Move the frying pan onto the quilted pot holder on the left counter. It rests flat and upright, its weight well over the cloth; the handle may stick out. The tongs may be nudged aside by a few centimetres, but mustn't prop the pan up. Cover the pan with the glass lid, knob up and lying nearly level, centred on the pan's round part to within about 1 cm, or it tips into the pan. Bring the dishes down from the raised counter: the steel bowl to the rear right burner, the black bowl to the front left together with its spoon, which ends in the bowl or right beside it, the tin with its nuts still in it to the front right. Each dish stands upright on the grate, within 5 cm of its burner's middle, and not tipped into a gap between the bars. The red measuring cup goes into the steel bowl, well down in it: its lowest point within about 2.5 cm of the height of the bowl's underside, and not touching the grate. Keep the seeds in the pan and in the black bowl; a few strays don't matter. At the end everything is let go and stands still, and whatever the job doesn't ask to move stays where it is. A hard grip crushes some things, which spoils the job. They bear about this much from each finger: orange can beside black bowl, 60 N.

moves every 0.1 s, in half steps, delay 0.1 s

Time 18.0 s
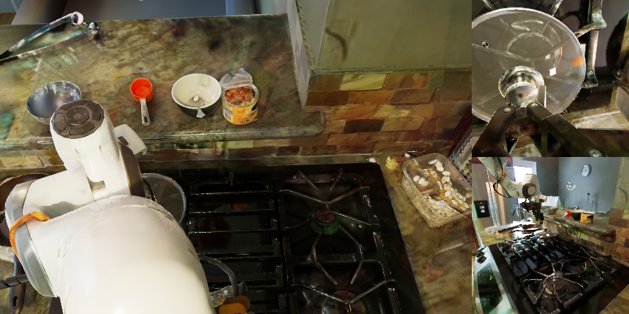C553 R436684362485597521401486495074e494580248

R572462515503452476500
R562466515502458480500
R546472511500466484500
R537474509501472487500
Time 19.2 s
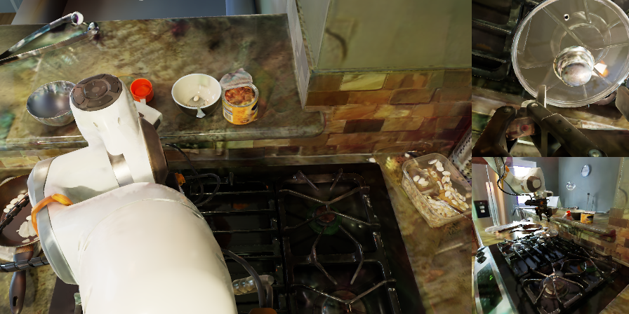C553 R449679365494598520405501468074e496579247

R499494499
R497498497
R494500498
R494502498
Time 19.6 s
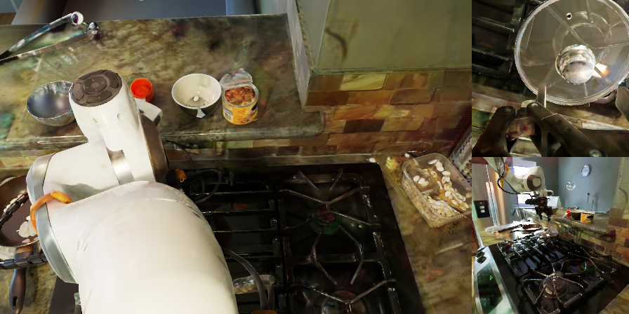C553 R449678365494598520406501467074e497579247

R496502499
hold
hold
hold
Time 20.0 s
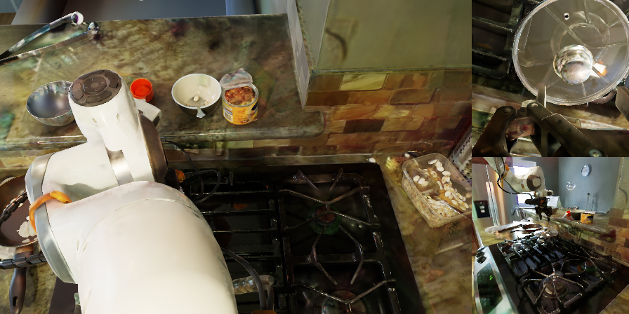C553 R449678365494598520405500467074e497579247

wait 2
R496522504
R493542507
R492564512
R490578518
R489574522
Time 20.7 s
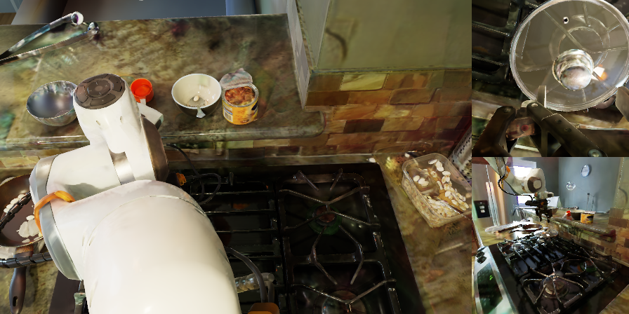C553 R449683365493598517406499467074e497580250

R489566522
R491554519506502500500
R494544519507502498500
R495528517507502498500
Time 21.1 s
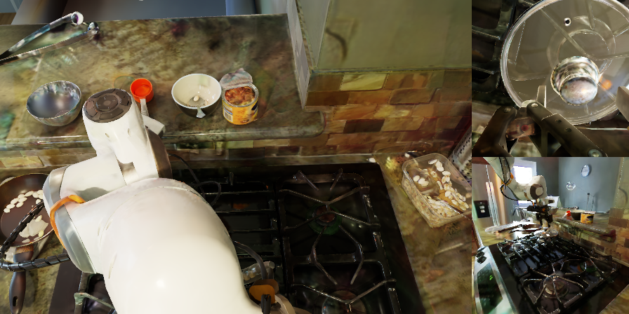C553 R448692366492598516406498466074e497583254

R497518516507502498500
R497512513507504498500
R497508513507504498500
R497508513507504498500
